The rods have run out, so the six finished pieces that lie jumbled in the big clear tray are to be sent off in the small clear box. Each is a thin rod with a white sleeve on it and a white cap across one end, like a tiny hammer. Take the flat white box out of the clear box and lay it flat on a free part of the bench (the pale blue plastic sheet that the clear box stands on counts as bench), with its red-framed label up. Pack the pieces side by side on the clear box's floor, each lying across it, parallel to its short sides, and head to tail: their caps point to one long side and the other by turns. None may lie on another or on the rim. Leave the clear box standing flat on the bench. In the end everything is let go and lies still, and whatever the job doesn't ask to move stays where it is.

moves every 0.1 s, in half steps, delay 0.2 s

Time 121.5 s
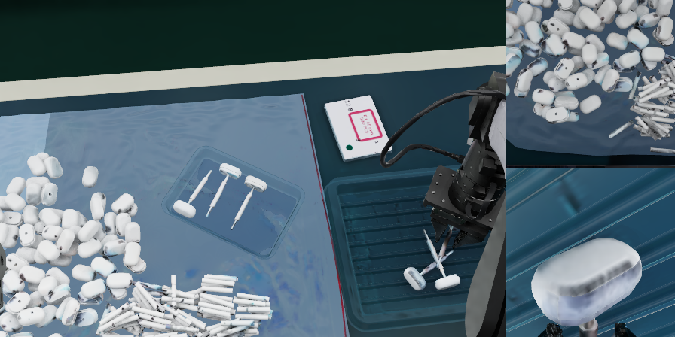C559 R566697338493599485589500455022 L435624300496589545600500509094

hold
R500500498500500500495
R500500498500500500495
R500500498500500500490
R500498500500500500491
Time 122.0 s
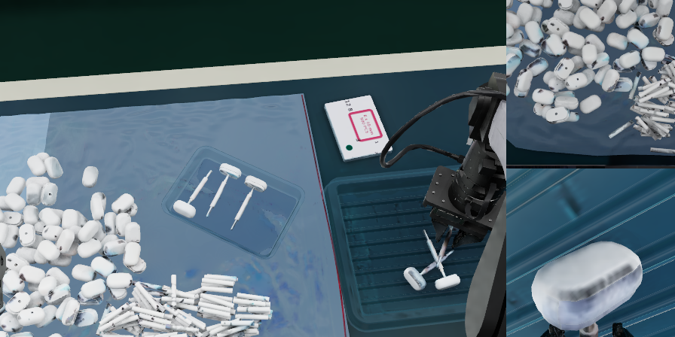C559 R566697338493599485589500455019 L435624300496589545600500509094

R500498502500500500493
R500498502500500500495
R500498502500500500495
hold
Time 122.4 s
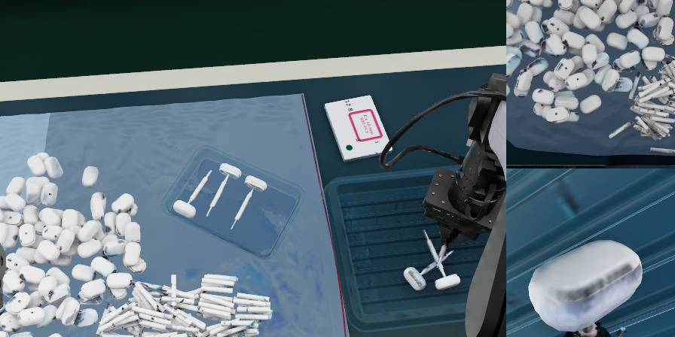C559 R566697337493599485589500455005 L435624300496589545600500509094

hold
hold
R500498500500500500505
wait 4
R500478502
R500458502
R488428503500502498500
R474408499500502496500
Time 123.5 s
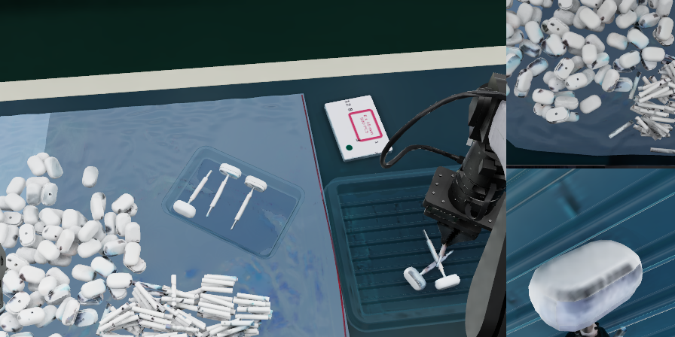C559 R566696338493599486589500455005 L435624300496589545600500509094

R444418498501504494500
R420430500503504492500
R405438502505504490500
R405444506507504491500
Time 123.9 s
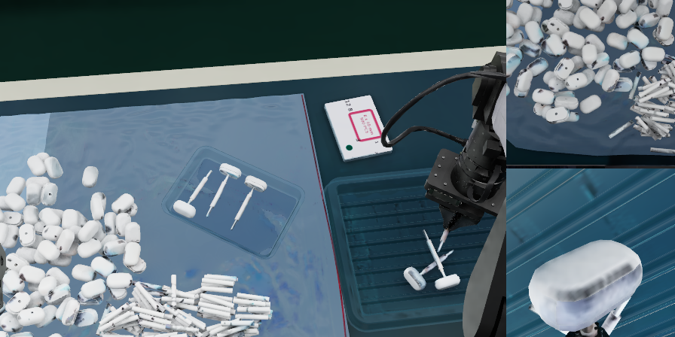C559 R563689340493599486588499453005 L435624300496589545600500509094

R411450507509508489500
R419456508509510489500
R418458512511510487500
R416458515514510485500
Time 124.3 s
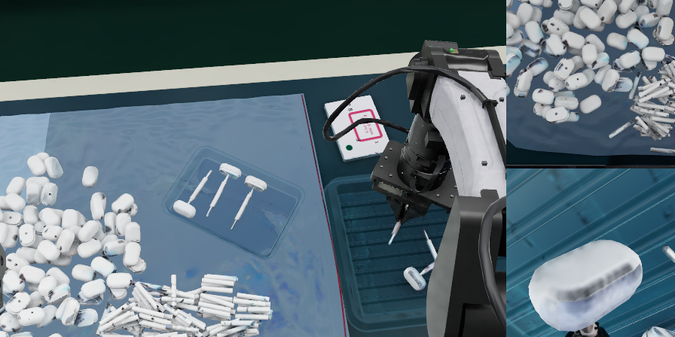C559 R547687341496599486588497452005 L435624300496589545600500509094

R421458520514510485500
R421462522514510485500
R423468520512510485500
R426482512506510485500
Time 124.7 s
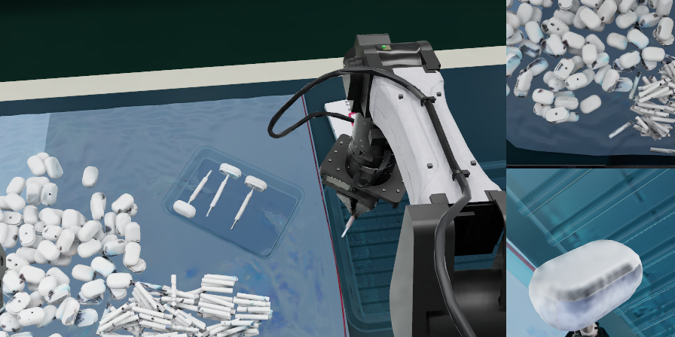C559 R532685344498599489586496450005 L435624300496589545600500509094

R429496507502510482500
R439502502500510484500
R452500499500510484500
R464494498502508484500
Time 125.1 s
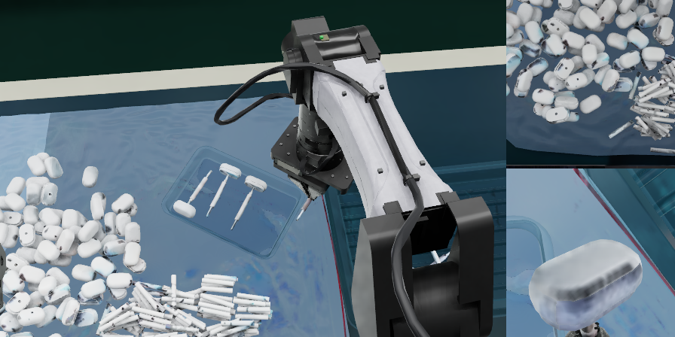C559 R518682348501600495584496446005 L435624300496589545600500509094

R476492499501506486500
R480494498499504486500
R484494496499502488500
R486496495499502488500
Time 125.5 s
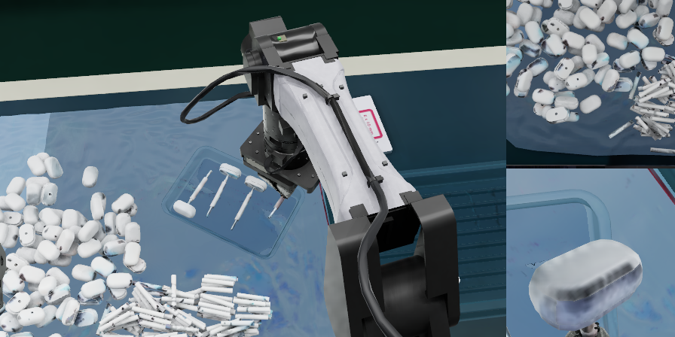C559 R511682349504600495582494443005 L435624300496589545600500509094

R487496493499500488500
R486496495499500488500
R486496497499500490500
R488496495499498490500
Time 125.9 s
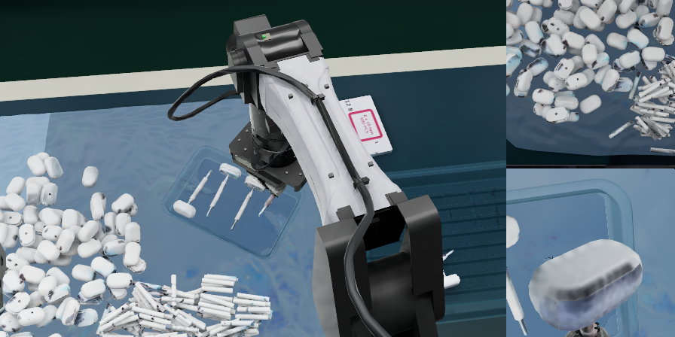C559 R508682349505600495581493442005 L435624300496589545600500509094

R495496491499498490500
R501496490499498490500
R503496492499498490500
R503496494501498490500
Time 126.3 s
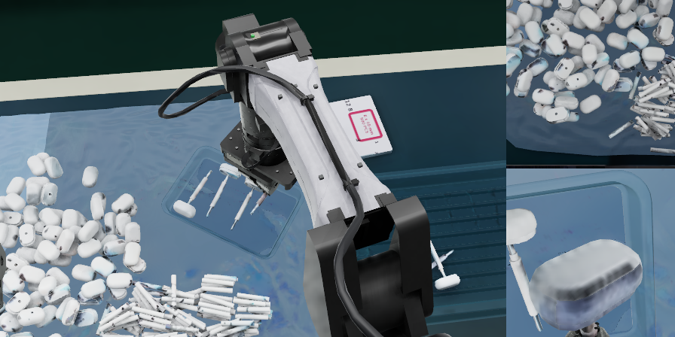C559 R505682350506600495581493441005 L435624300496589545600500509094

R503496494501496490500
R503496494501496492500
R502496496
R504498498
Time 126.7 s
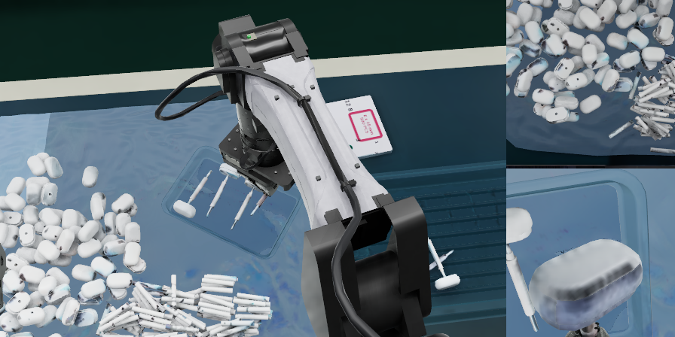C559 R505682349508600495581491442005 L435624300496589545600500509094

R504498498
hold
hold
hold
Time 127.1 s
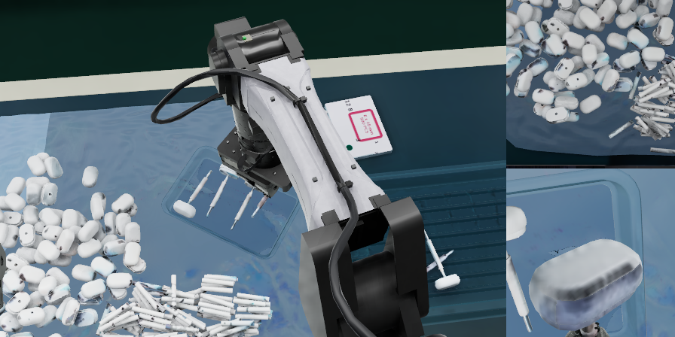C559 R506682349510599495581489442005 L435624300496589545600500509094

R500522498500500500508
R500544496500498500500
R500538500
R495530514510498505500
R489520525513498507500
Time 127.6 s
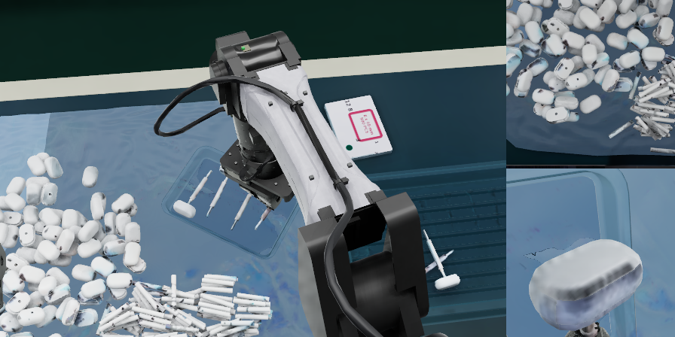C559 R507688345513599489580484443005 L435624300496589545600500509094

R492522521512496505500
R490512521512496505500
R492512517512498505500
R492514515510498505500
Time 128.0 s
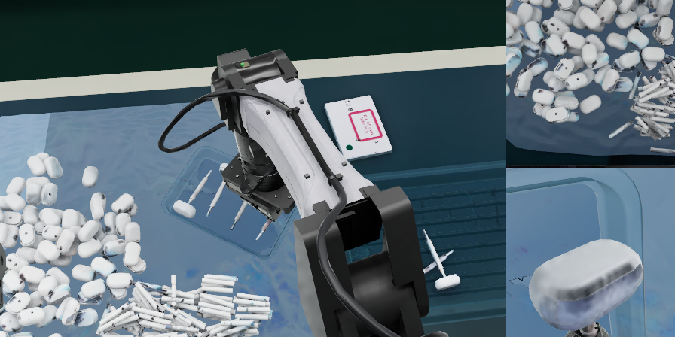C559 R507694345513599489580483443005 L435624300496589545600500509094

R492512515510498505500
R490502517512498505500
R494504515510498505500
R499504514508498505500
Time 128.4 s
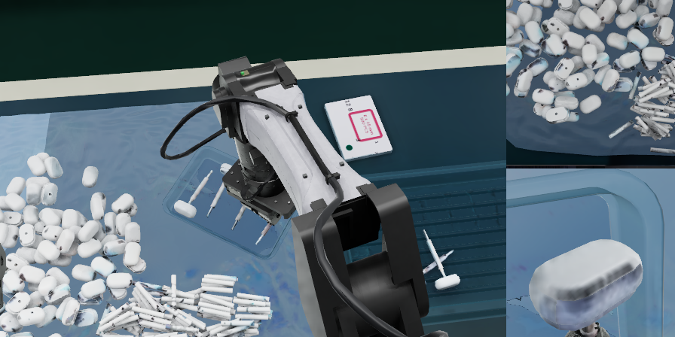C559 R507697346513599490580484443005 L435624300496589545600500509094

R500504516508496505500
R503504514508496505500
R503504514508496505500
R499502514508498505500
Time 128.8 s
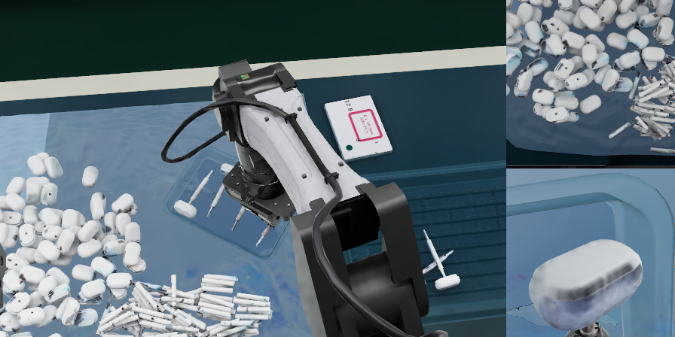C559 R507698345513599490581484443005 L435624300496589545600500509094

R499502514506498505500
R499502514506498505500
R497502514506498505500
R497502514506498505500
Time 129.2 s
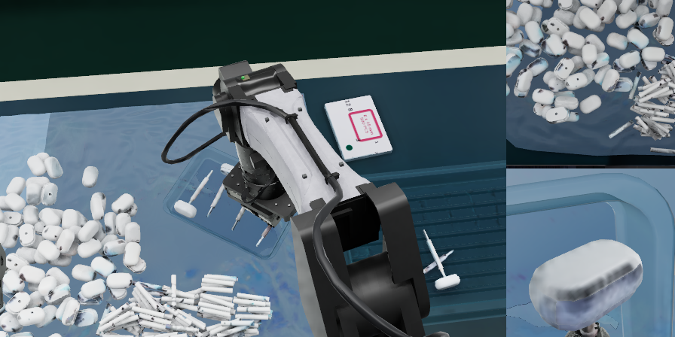C559 R507698345513599490581484443005 L435624300496589545600500509094

R497502512506498505500
R497502510
R497500508
R499500508
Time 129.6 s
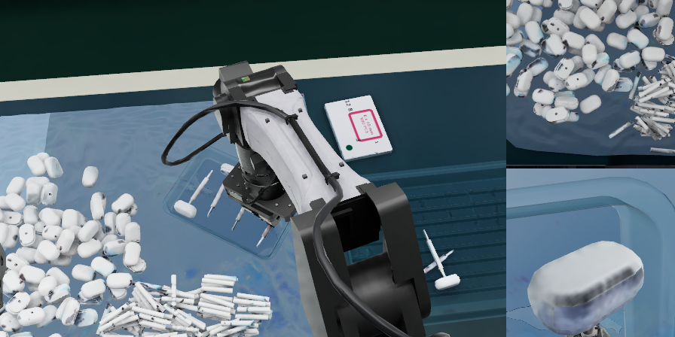C559 R507699346512599491582485445005 L435624300496589545600500509094

R497500508
R499500506
hold
hold
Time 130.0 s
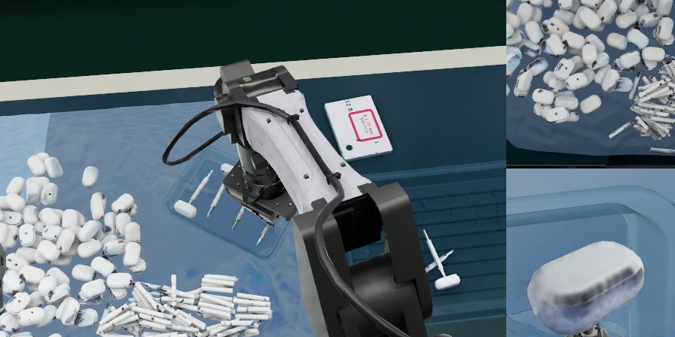C559 R507699347511599493582487445005 L435624300496589545600500509094

hold
hold
R500500498498502498514
R500500498498502498512
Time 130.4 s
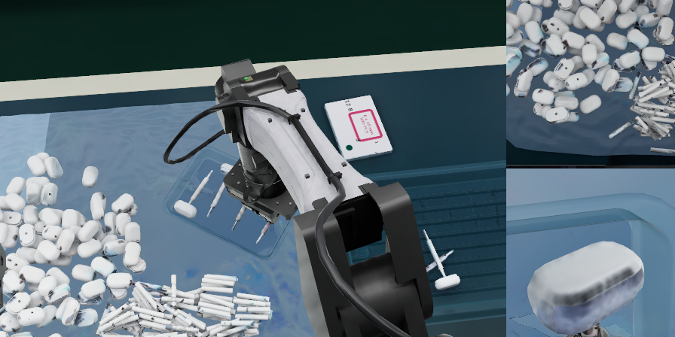C559 R507699347511599493582487445005 L435624300496589545600500509094

R501498494496502498507
R501498492
R501500492
R501500492
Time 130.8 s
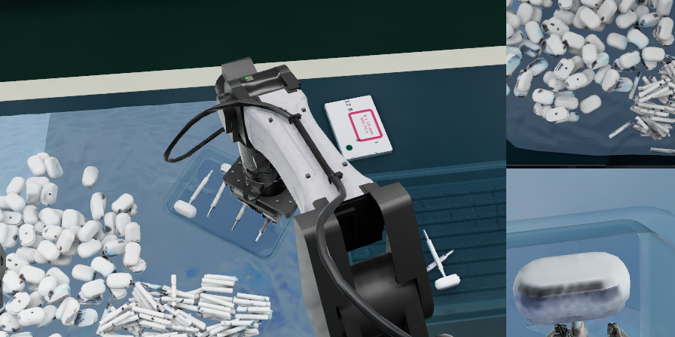C559 R507699348510599495582489444017 L435624300496589545600500509094

R501498492
R501500492
R501500492
R501502490
R501502490
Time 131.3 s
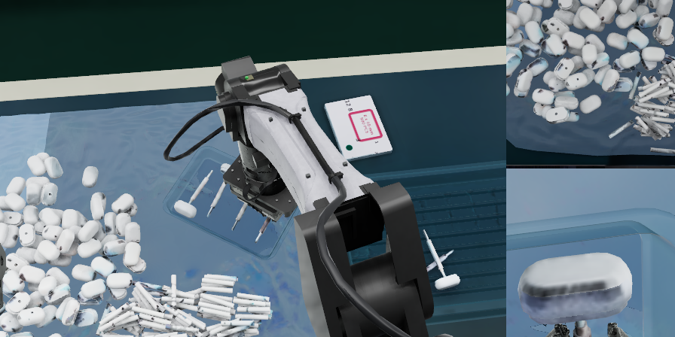C559 R507698348510599495582489443017 L435624300496589545600500509094

R501504490
R501504494
R502504496
hold
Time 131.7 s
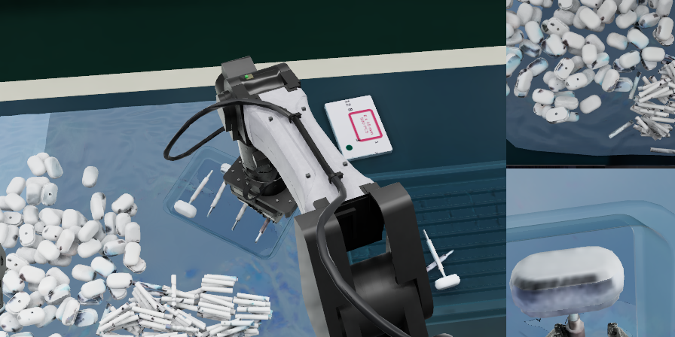C559 R507698348510599494582488443017 L435624300496589545600500509094

hold
hold
R500478500
R498456502
R502420502504492500500
